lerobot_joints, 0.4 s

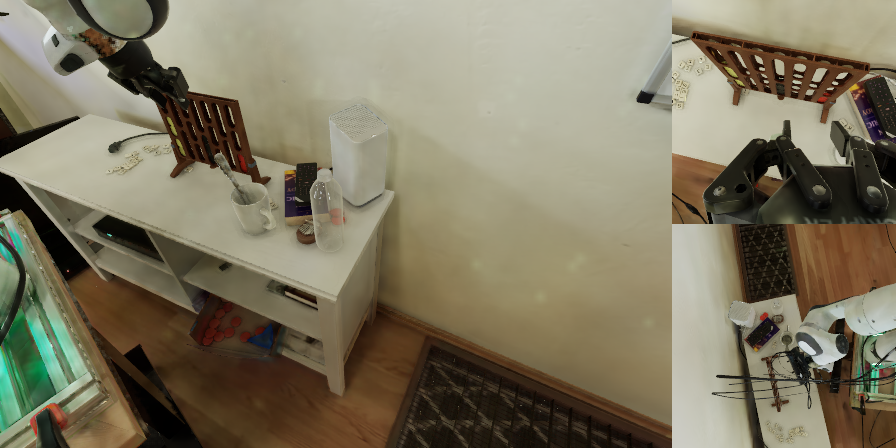R joints -79 11 81 -144 -151 188 -58, 421 127 279, 43 27 -86, 51 -86 -1, 49. Camera 182 -577 570, 50 52 -70, 69 -72 -4
{"j1.pos": -78.6, "j2.pos": 11.2, "j3.pos": 81.5, "j4.pos": -144.2, "j5.pos": -150.9, "j6.pos": 188.4, "j7.pos": -57.8, "grip.pos": 55}

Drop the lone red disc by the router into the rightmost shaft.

{"j1.pos": -80.0, "j2.pos": 9.2, "j3.pos": 82.7, "j4.pos": -144.0, "j5.pos": -150.8, "j6.pos": 190.5, "j7.pos": -57.6, "grip.pos": 55}
